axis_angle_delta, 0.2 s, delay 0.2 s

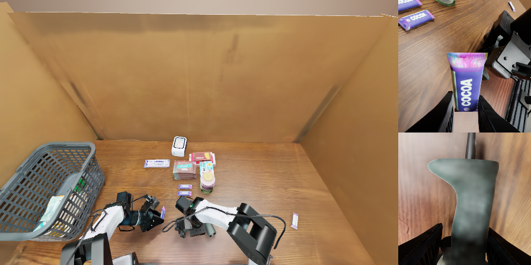R 176 -8 25, 0 0 -100, 99 16 0, 49. L 194 163 100, 18 -77 -61, -68 -54 50, 25. Camera -45 -14 913, 71 0 -71, 1 -100 1

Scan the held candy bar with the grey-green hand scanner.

right position: 0.5 0.7 2.4; rotation: 0.84 -0.53 -0.12 1.9; gripper: 4.2
left position: 0.0 0.0 0.0; gripper: 1.9
